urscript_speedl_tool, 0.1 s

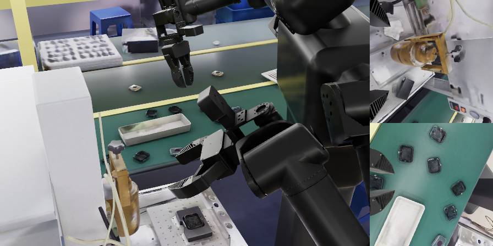R 1 640 1338, 26 93 -26, -67 -2 -74, 27. L -31 534 677, -81 58 12, 14 -1 99, 94. Camera 765, 0 51 86, 100 0 0

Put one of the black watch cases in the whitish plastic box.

speedl(in_tool([-0.046, 0.024, 0.062, 0.40, -0.41, -1.38]), a=5) # right
rq_move(184) # right
speedl(in_tool([0.000, 0.000, 0.000, 0.00, 0.00, 0.00]), a=5) # left
rq_move(0) # left
